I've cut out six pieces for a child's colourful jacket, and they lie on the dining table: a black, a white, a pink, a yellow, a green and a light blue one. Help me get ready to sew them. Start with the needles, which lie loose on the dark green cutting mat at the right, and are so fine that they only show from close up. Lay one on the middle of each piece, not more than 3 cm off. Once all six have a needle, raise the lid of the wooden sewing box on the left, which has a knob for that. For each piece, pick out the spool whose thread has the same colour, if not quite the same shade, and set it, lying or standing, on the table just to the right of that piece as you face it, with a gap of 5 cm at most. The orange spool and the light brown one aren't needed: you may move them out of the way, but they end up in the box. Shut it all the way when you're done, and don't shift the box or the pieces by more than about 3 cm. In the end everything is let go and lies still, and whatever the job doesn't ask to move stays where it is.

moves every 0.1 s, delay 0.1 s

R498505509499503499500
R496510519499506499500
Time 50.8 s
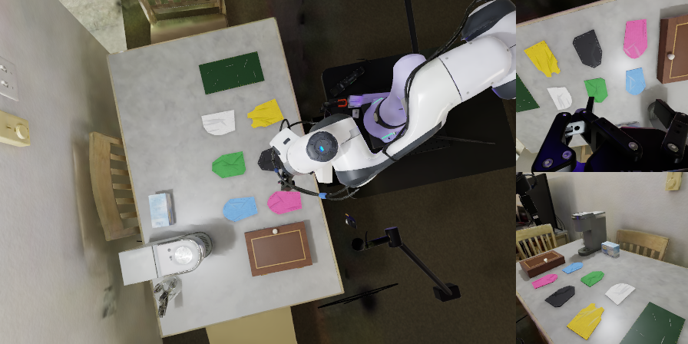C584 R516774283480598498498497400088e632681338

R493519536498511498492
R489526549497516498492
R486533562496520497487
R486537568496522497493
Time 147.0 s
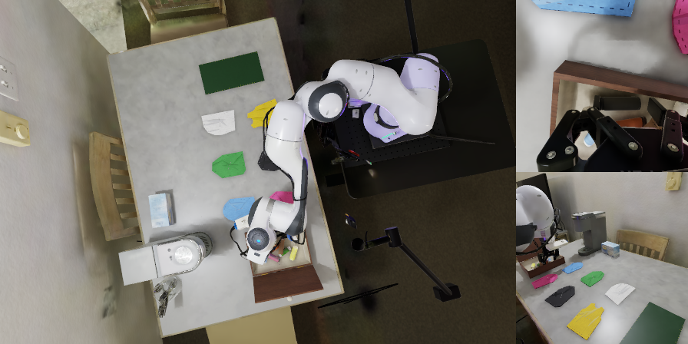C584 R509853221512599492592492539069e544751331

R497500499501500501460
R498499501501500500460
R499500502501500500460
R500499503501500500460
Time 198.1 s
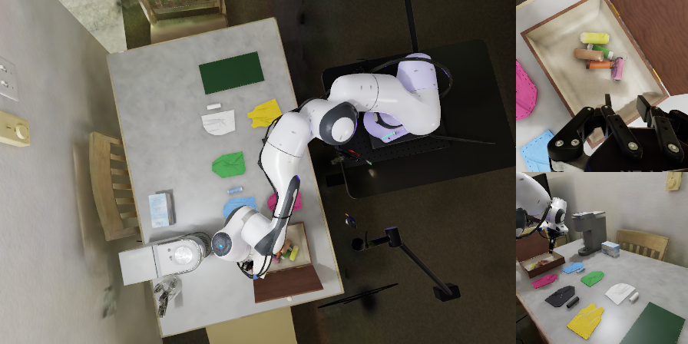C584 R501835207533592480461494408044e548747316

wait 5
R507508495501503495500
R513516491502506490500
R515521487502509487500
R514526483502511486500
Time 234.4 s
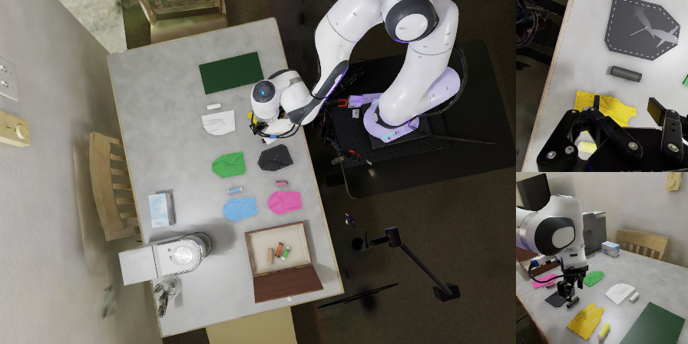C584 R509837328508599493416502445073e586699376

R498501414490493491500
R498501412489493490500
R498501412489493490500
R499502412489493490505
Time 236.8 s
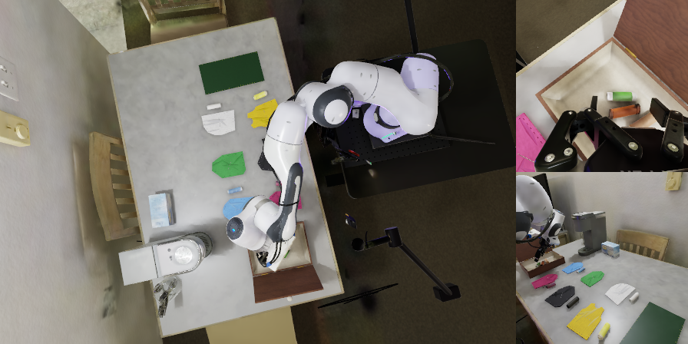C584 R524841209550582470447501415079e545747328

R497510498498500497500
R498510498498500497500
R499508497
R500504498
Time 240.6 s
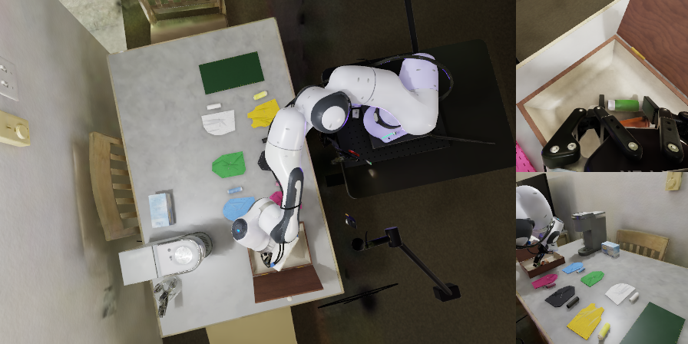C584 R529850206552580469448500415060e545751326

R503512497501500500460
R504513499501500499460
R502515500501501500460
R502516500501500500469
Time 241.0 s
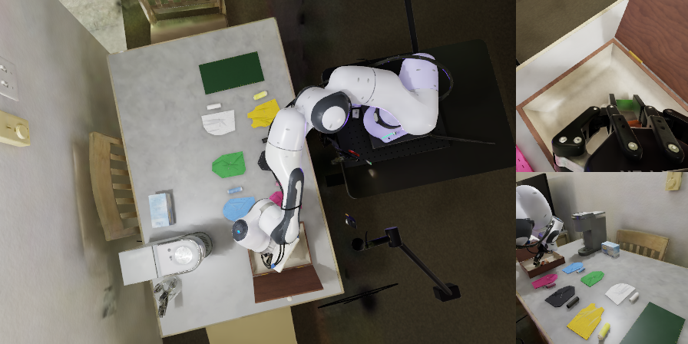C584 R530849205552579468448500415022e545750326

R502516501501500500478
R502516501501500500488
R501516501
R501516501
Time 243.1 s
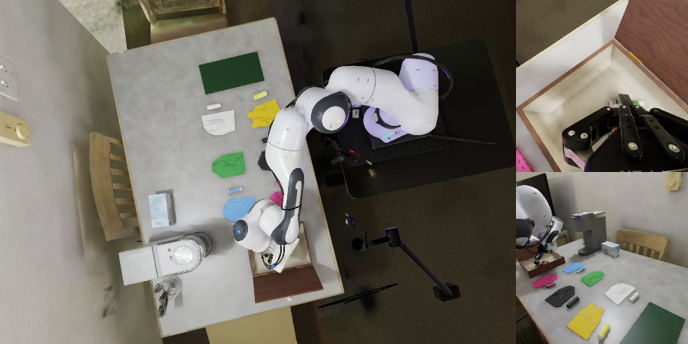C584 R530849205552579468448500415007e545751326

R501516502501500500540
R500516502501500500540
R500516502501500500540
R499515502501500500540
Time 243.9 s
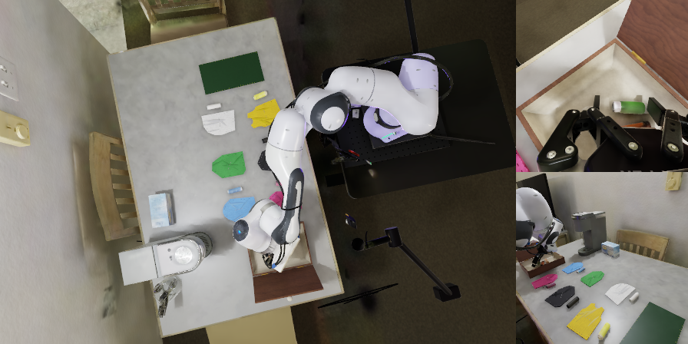C584 R531851206552579469448501414081e545752326

R497508499
R498507499
R499506499
R500506499
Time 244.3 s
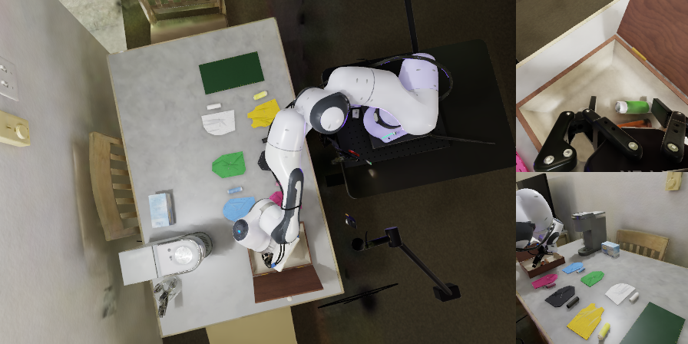C584 R530851206552579469448500415082e544752326

R500506499
R500506499
R500506499
R493496503
R487487507
R478473512
R472458517
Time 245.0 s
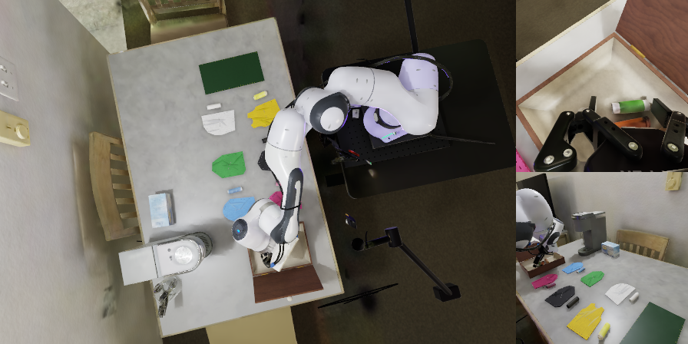C584 R529851206551580468447500415082e544752326

R474453518
R478452517
R489463512
R497473507
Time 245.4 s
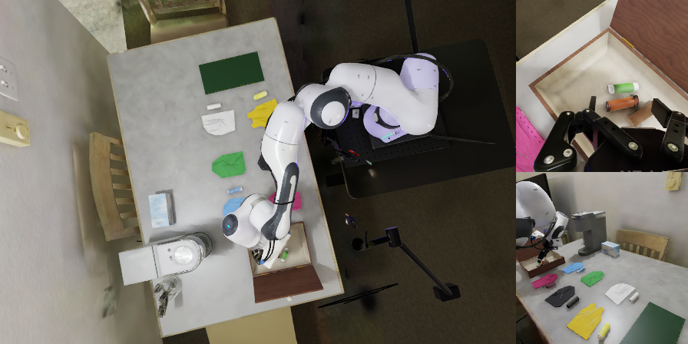C584 R520843210550581468446501416082e544749328

R503481503499498498500
R505484502499498498500
R505484502499498498500
R504484501499498498500
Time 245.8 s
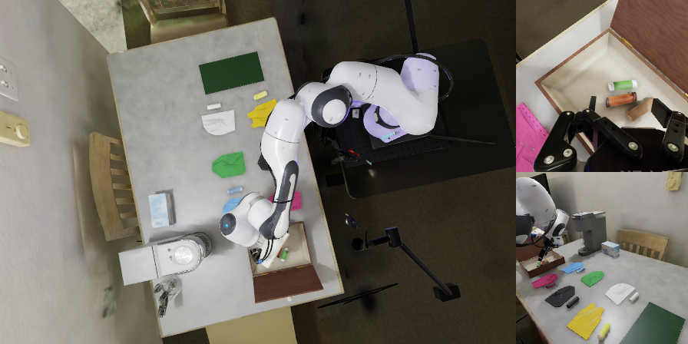C584 R519841211550581469446501416082e545748329

R503486502
R500489503
R499494503
R499498503
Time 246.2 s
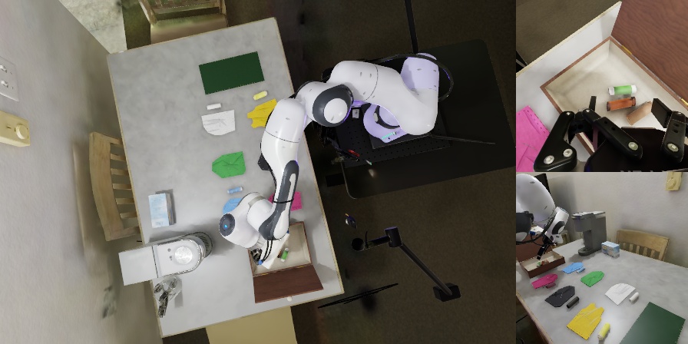C584 R520837211552580469447501415082e545747329

hold
R502502500
R502502500
R502502499
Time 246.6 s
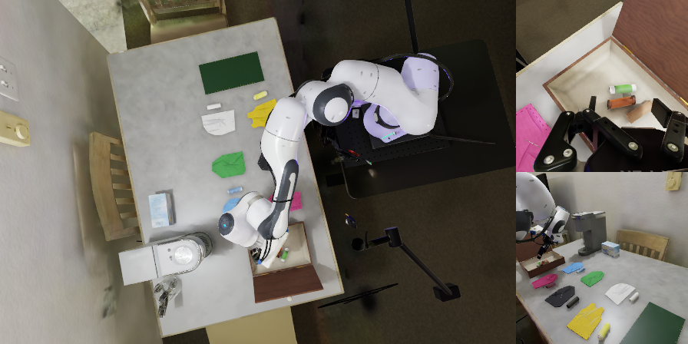C584 R520837211552580469448501415082e545746329

R501502499
hold
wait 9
R501507495497498498495
R503514492495495496495
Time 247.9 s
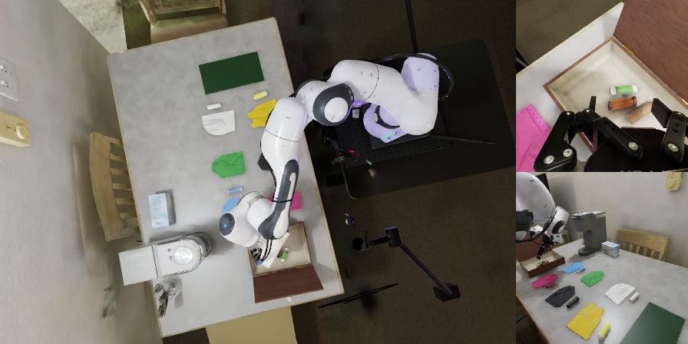C584 R520837211552580469448501414081e545747329

R503518489493493495493
R502519487493493494500
R501513489495494495500
R500507491497496497500
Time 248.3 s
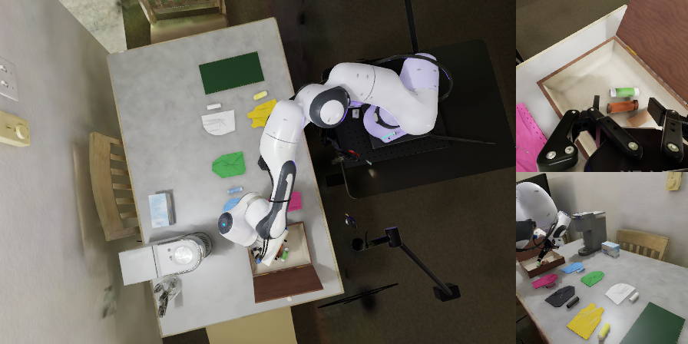C584 R522842210556576467452497412073e544751329

R499501494499497498500
R498497496
R498496497
R499496497
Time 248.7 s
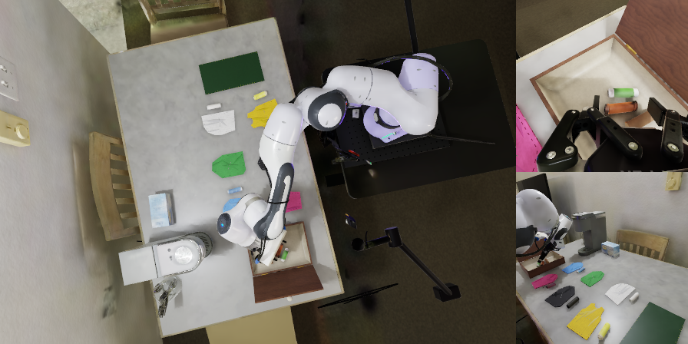C584 R522844209557575467454496411073e544754327

R500498496
R500499497
R501500498
hold
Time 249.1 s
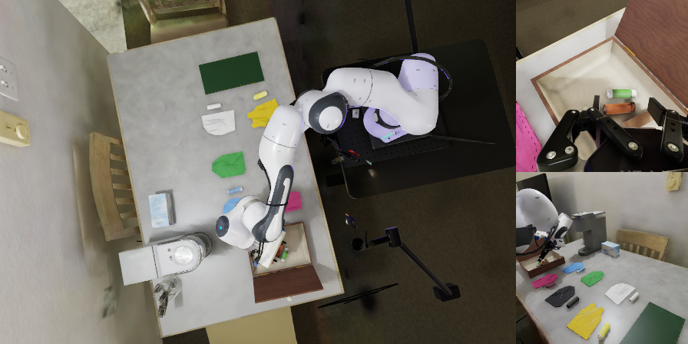C584 R521843208558575468455497411073e544754325

hold
hold
hold
hold
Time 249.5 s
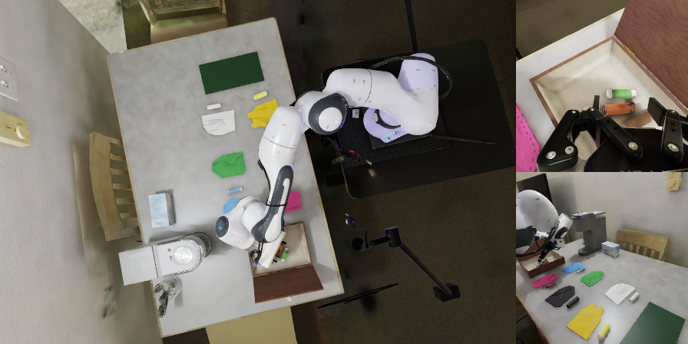C584 R521843208559574468455497411073e544755325

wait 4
R504505500500500500506
R508511497499500500506
R512517495499500500507
R515521492
R514522491
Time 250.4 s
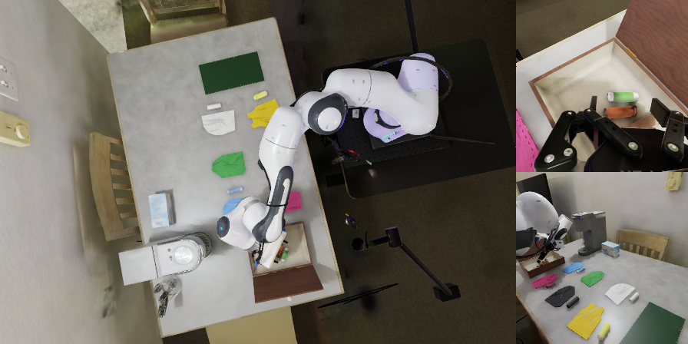C584 R524845207560573468456497410081e544756325

R512522491
R508520492500500504500
R505518493501500504500
R503516495501500504500
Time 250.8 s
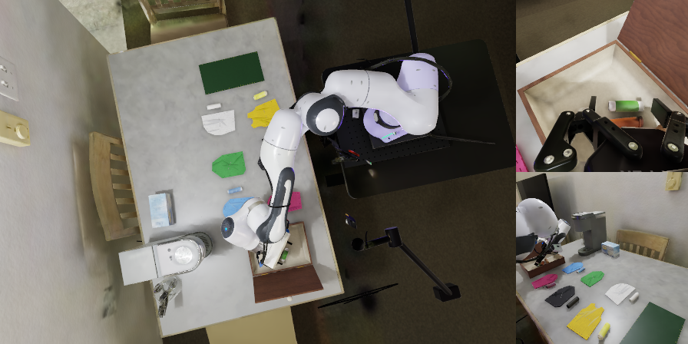C584 R528848205562571467455497411082e544759325

R501514496501500505500
R499512497501500505500e502494492
R498511498501500505500e502493493
R497509498502500504489
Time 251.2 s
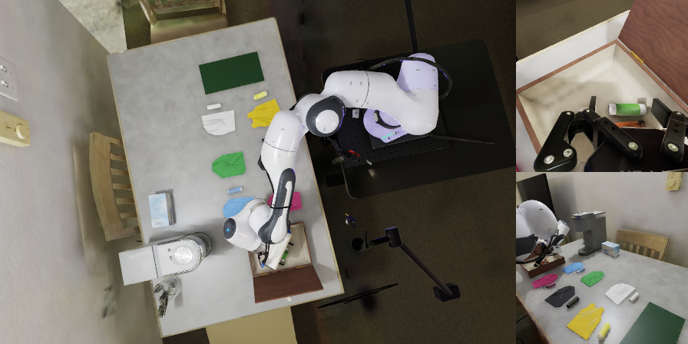C584 R529850205561572467456497410082e544760324

R498506498502500504489
R497505498502500504480
R497504499502500504489
R497501500501500503460
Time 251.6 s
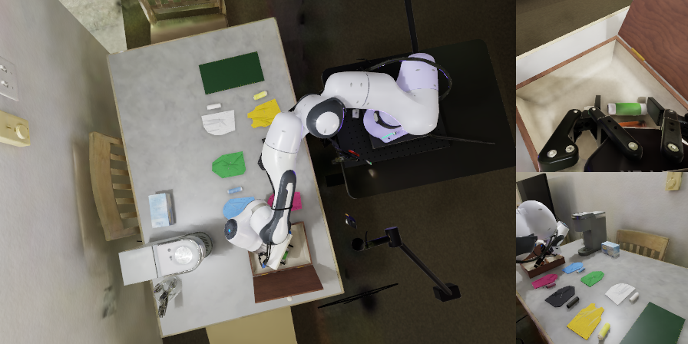C584 R529853204560573467455496411061e544759323

R498499501501500502460
R499499502501500501460
R501500503500500500460
R502501502500500499460
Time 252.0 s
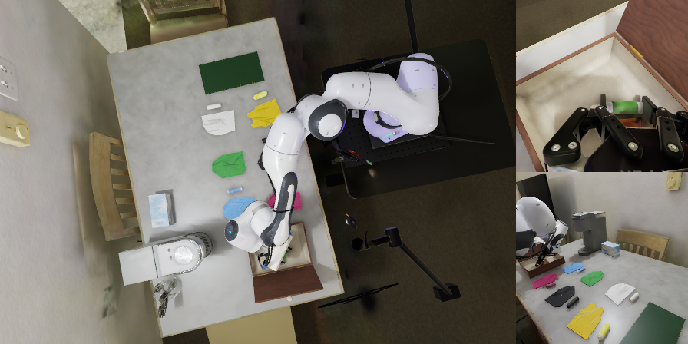C584 R528852204558575468456496410056e545758322

R503501501500500499460
R502500500
hold
hold
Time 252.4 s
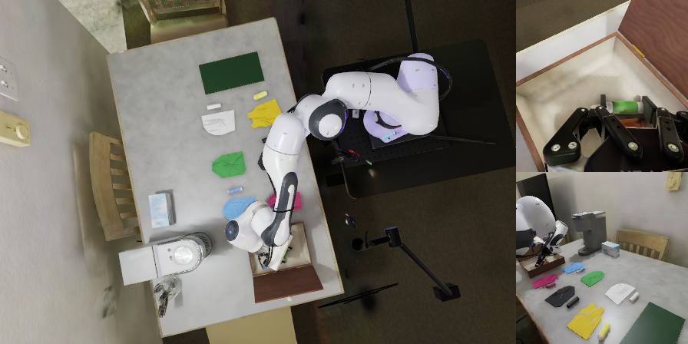C584 R529852204558575468456496410056e545757322

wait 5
R494491503
R488484507
R477470513
R469459520
R461458535504502501490
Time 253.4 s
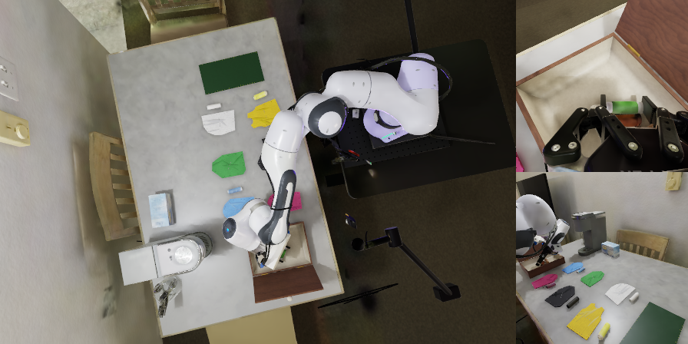C584 R525849206558574467454496411056e544756324

R457461548508504503490
R459474562513508505490
R463485570517512506490
R467495576519514507490
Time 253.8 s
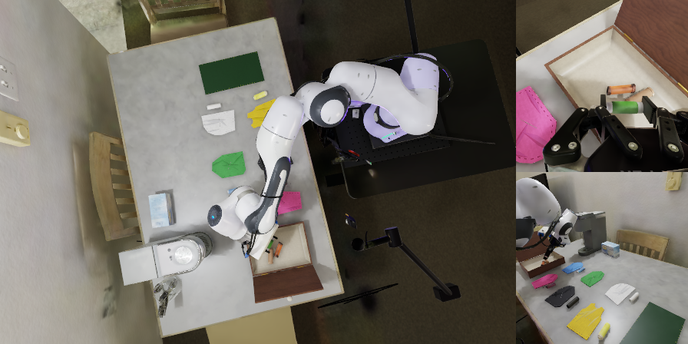C584 R511838218554577467449498414056e544748331

R469502580521515509490
R468503580521516511490
R468503579520517512490
R468502578519517513490
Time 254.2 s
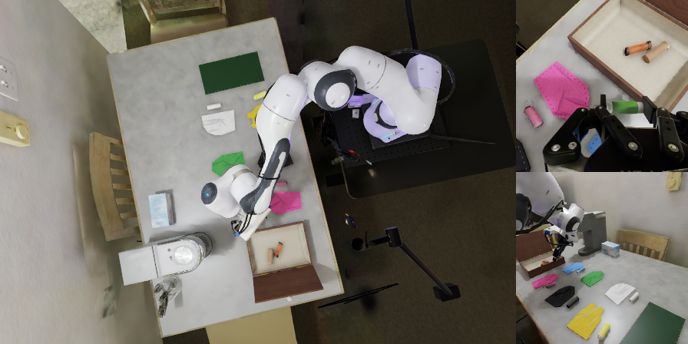C584 R500837239544585472436508423056e546739341

R468501578519518513490
R468500578518518513490
R467499577517518513490
R467498576516519514490
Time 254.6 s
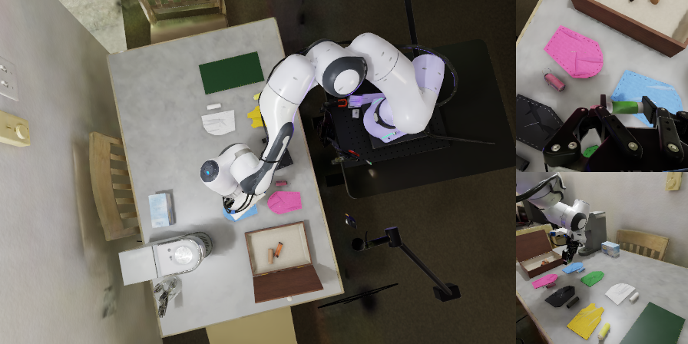C584 R489838262531593479423512438056e550729350

R467497575515519514490
R468497574514519514490
R468497573514519514490
R468498572513519515490
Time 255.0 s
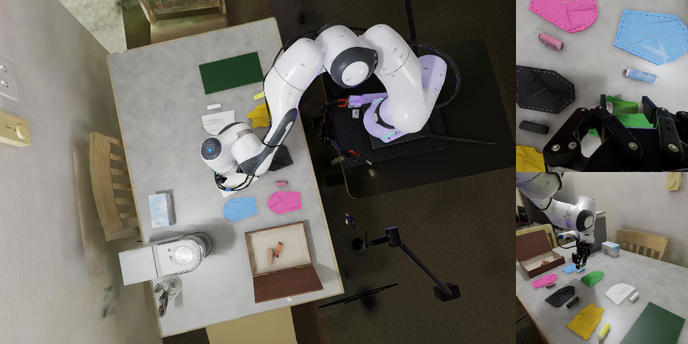C584 R478839284516598486411508456056e555721355

R467499571512520515490
R471511563510517514490
R475523556509515512490
R485536533506509508490
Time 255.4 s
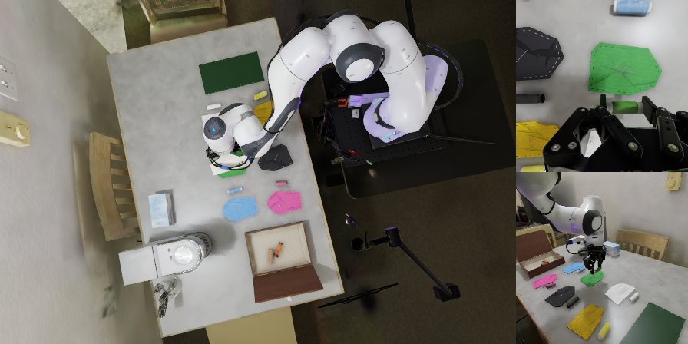C584 R467840307501600495403500475056e558717358

R492543514503505505490
R496540497502501503490
R496534489
R495523487
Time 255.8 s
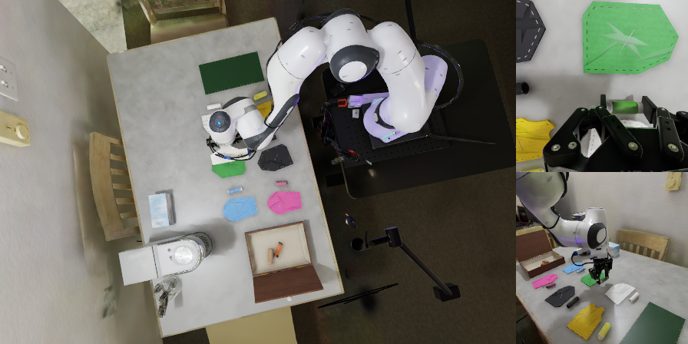C584 R466851316496600499402496481056e557719359

R493513489
R491507491
R490505492
R491505492
